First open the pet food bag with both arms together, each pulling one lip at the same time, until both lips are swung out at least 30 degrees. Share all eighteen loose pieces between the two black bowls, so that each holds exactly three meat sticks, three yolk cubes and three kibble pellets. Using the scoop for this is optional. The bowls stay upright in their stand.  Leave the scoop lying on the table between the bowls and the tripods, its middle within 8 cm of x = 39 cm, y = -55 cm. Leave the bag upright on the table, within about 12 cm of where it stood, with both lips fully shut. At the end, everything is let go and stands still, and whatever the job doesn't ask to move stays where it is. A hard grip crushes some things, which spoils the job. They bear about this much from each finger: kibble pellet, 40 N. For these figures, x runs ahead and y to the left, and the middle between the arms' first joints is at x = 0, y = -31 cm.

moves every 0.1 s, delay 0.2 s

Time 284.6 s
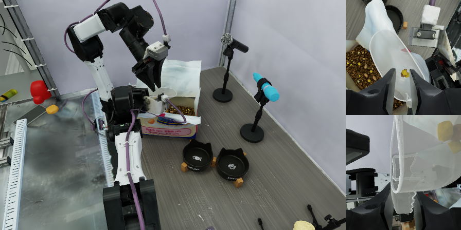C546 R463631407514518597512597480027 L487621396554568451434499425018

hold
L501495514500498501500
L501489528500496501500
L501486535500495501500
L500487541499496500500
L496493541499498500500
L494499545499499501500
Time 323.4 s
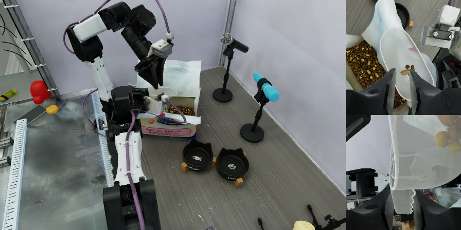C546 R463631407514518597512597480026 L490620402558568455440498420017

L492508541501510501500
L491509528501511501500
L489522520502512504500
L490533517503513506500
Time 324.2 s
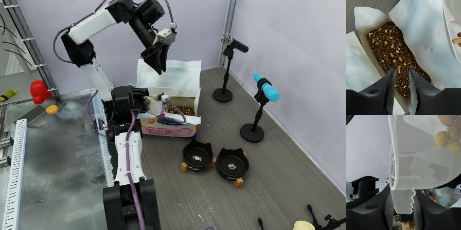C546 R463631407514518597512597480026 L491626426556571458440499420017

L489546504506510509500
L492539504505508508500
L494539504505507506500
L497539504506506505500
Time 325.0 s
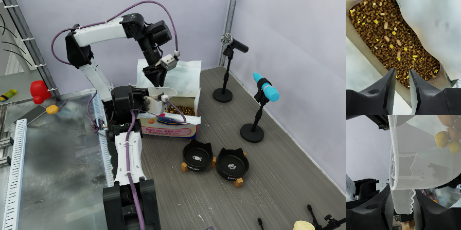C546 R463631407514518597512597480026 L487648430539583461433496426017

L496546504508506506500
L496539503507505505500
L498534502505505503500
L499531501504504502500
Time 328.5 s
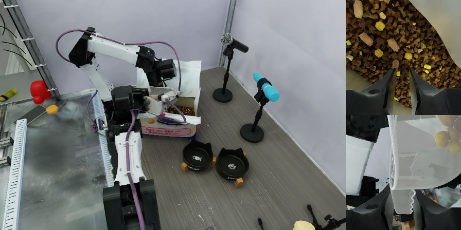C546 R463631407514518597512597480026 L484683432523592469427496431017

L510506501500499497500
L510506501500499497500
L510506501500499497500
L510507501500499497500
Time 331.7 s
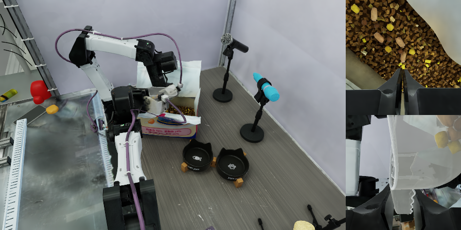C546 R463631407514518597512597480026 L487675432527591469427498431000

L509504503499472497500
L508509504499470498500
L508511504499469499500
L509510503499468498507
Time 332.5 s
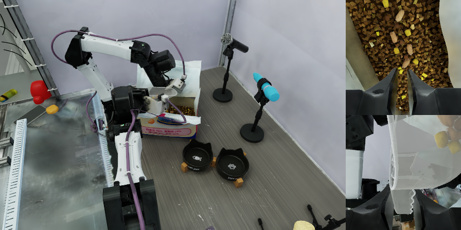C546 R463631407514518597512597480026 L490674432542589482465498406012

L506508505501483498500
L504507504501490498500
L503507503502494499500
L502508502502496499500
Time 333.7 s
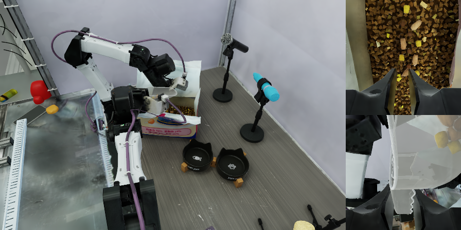C546 R463631407514518597512597480026 L492676433548587494489499401015

hold
L504512500
L509523500
L509525500
L509521500
L508511500
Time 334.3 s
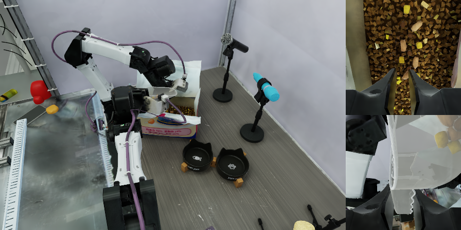C546 R463631407514518597512597480026 L492680433548588494489499401015

L507505501
L505504501
L503504501
L502504501
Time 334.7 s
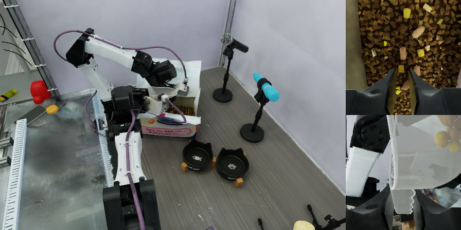C546 R463631407514518597512597480026 L494683433548587494489499401015

L501504501
L501504501
L500505501
L500503501500500502484
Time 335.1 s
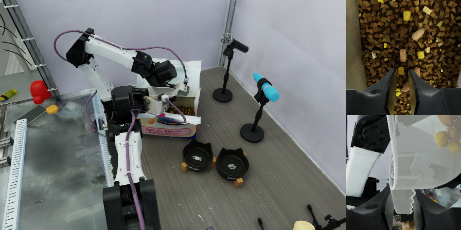C546 R463631407514518597512597480026 L494683433549587494489499401015

L500502501500500501484
L500501501500500501491
L500501501500500501494
L500495501500500501494
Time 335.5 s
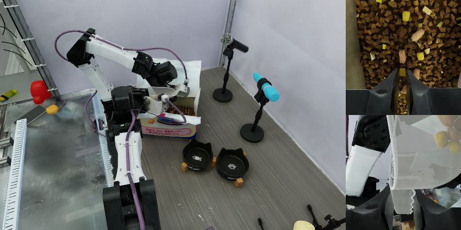C546 R463631407514518597512597480026 L494684433548587493489499401007

L500489501500500501494
L500475501
L499461501
L500464501
L498476501
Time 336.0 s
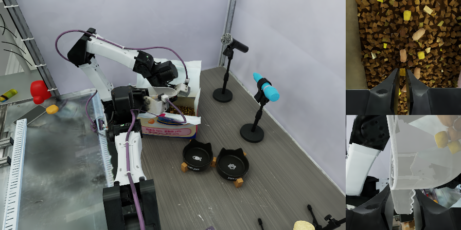C546 R463631407514518597512597480026 L494682433547588494489499401007

L493491501
L493494501
L496493500
L498492500
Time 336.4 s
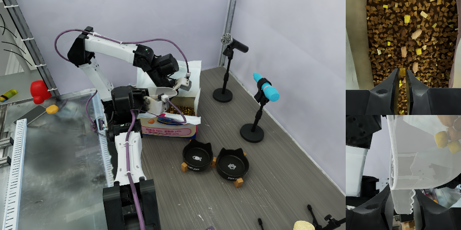C546 R463631407514518597512597480026 L495676433547588494489499401007

L500492500
L501492500
L501493500
L501496500
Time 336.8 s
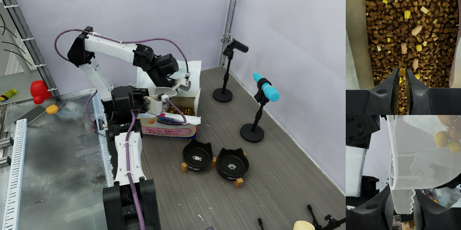C546 R463631407514518597512597480026 L494676433546589494489499401007

L501498500
hold
hold
hold
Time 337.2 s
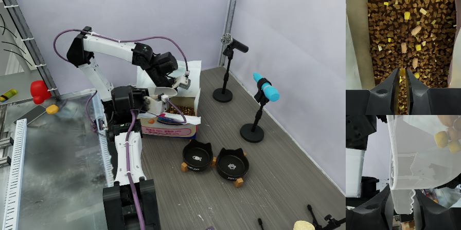C546 R463631407514518597512597480026 L494674433547588494489499401007

L500479497499505497494
L499457494498509494494
L497438491497514492494
L494432490496516491494
L488436490496517494494
L486442489496518496494
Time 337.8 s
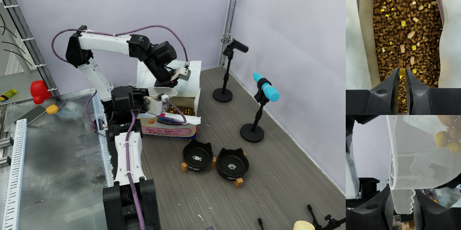C546 R463631407514518597512597480026 L496660432555583489482499402007

L485444486496519497494
L486446483496520497494
L486452475496521498494
L486456468496522498494
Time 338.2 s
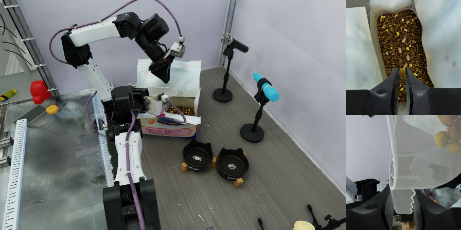C546 R463631407514518597512597480026 L495637430562575477467499406007

L485470459496519500494
L485482452497516502494
L486493452498513503494
L489499454499508504494
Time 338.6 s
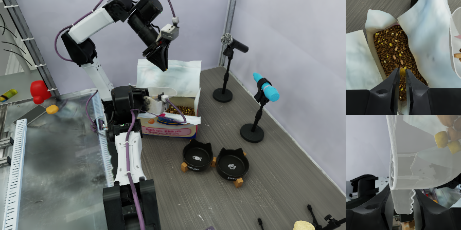C546 R463631407514518597512597480026 L493620422563569464450500413007

L493502456499504503494
L495503457499502502494
L499515465
L504521474498497500494
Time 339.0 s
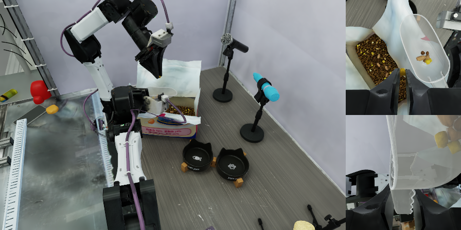C546 R463631407514518597512597480026 L488618407556569454437499422007

L507527480498496499494
L507524484498497498494
L507511486496497497494
L508505489496497496494
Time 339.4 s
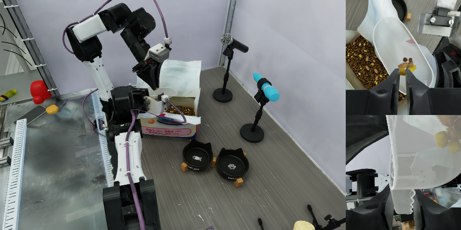C546 R463631407514518597512597480026 L486625400553572454435499424007

L507503492496497497494
L505505493497498498494
L504505493
L504504493498498500514
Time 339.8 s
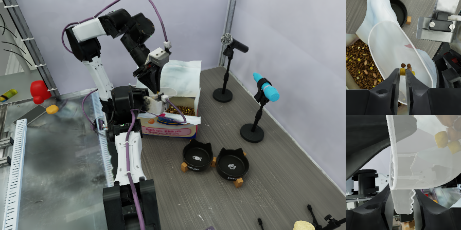C546 R463631407514518597512597480026 L487627399555570454436499423007

L503504494498498500509
L503493494499498500508
L503482494
L503482495
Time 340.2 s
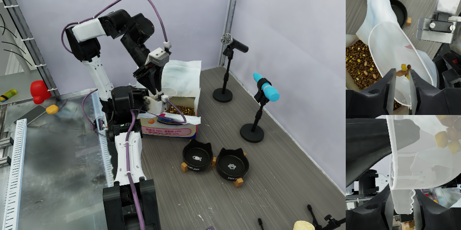C546 R463631407514518597512597480026 L487627398555569454436499423017

L502489497
L498503499501499503500
L497507499501499504500
L499505499501499503500
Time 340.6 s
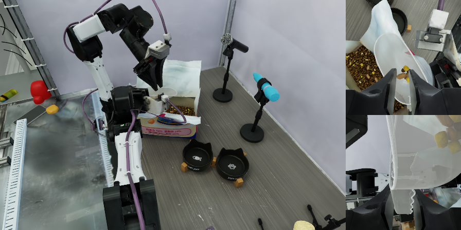C546 R463631407514518597512597480026 L489621397558567453437500423016

L500504498
L500503499
hold
hold
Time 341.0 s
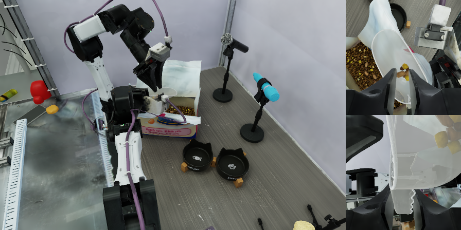C546 R463631407514518597512597480026 L488623397556569454437499422016

L500498500
L500498500
L500498500
L500498500
L500498500
L500498500
L500498500
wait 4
L501494514
L502488528499502499500
L502485536
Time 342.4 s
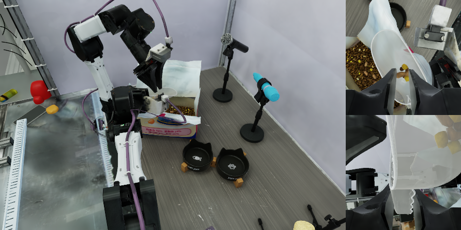C546 R463631407514518597512597480026 L488623397556569454438499422016

L500493542500504500500
L495502540501507501500
L494510541501509502500
L493511528501509502500
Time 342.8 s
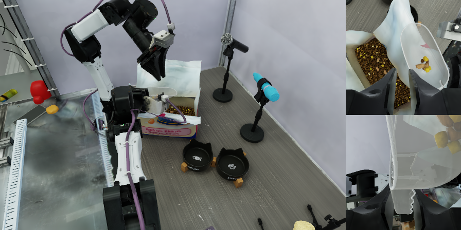C546 R463631407514518597512597480026 L491618409560567456442499419016

L492523520501511504500
L492534516502512506500
L493543521502512507500
L496534517501509505500
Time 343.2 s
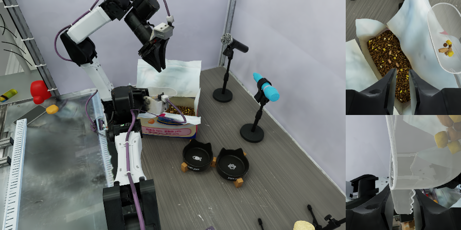C546 R463631407514518597512597480026 L491619420560567456441500420016

L495536508501510505500
L493539502502511505500
L493547503503510506500
L497536503502508503500
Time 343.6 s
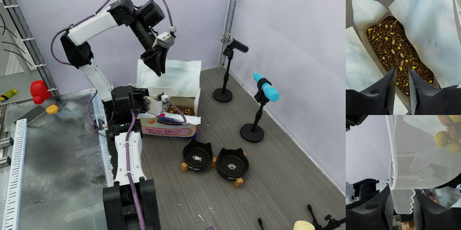C546 R463631407514518597512597480026 L490630427554572456438499422016

L500536503502507502500
L501539501502506502500
L499547501503506503500
L500538501502505503500
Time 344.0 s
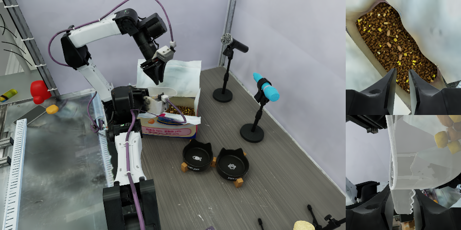C546 R463631407514518597512597480026 L487641429547577456434498425016

L501538503503505502500
L501540504504504502500
L499548504504504503500
L499540504504504503500
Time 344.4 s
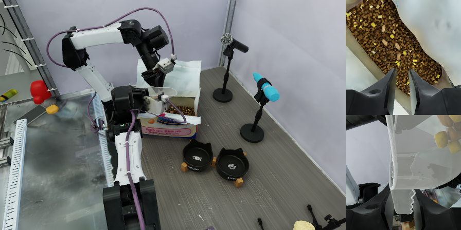C546 R463631407514518597512597480026 L486653429542580457431497427016

L501534503503504501500
L502529502502504500500
L500530501502503501500
L498527500501503501500
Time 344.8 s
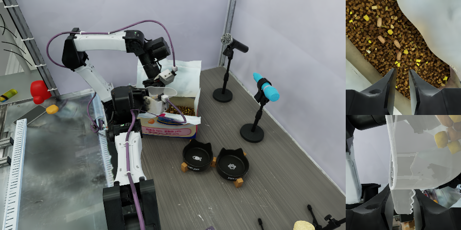C546 R463631407514518597512597480026 L486663430539582459430497428016

L499523500
L498520500
L498518499501503501500
L497517499501503501500
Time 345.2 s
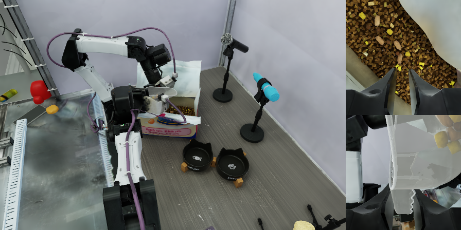C546 R463631407514518597512597480026 L486670430538583459430498429016

L497517500501503502500
L495519500500503502500
L495517500500502502500
L495515499500502502500
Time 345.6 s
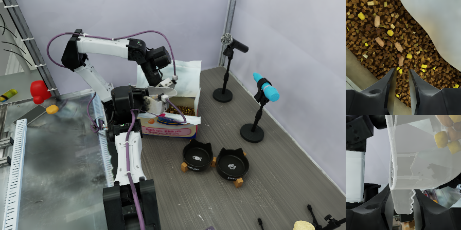C546 R463631407514518597512597480026 L487672431539583460429499429016

L495511499
L495509499
L494509499500502503500
L494510499500502503500
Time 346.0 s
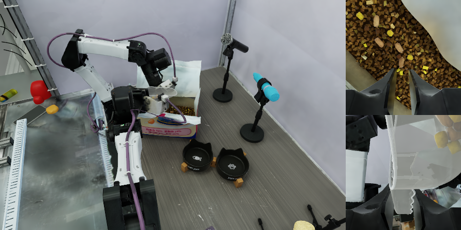C546 R463631407514518597512597480026 L487674431539583460429499430016

L495508499500502503500
L496506499
L498503499
L498502499
